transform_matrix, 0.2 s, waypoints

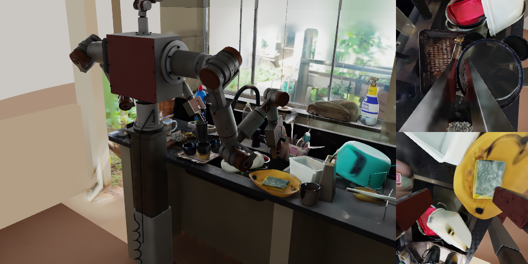R 411 -453 164, 20 -9 -97, -96 -23 -18, 83. L 541 87 161, 9 -54 -83, -98 -20 3, 8. Base. Camera -1129 -1171 867, 74 58 -34, 62 -79 0
right matrix: 0.204 -0.958 0.204 0.411 -0.970 -0.225 -0.089 -0.453 0.131 -0.180 -0.975 0.164; gripper: 0.083
left matrix: 0.184 -0.979 0.090 0.541 -0.814 -0.203 -0.543 0.087 0.550 0.027 -0.835 0.161; gripper: 0.008
base: 0.000 0.000 0.000

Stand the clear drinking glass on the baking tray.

right matrix: 0.203 -0.957 0.206 0.411 -0.970 -0.225 -0.089 -0.453 0.132 -0.181 -0.975 0.164; gripper: 0.084
left matrix: 0.184 -0.979 0.093 0.542 -0.812 -0.205 -0.547 0.086 0.554 0.025 -0.832 0.162; gripper: 0.000
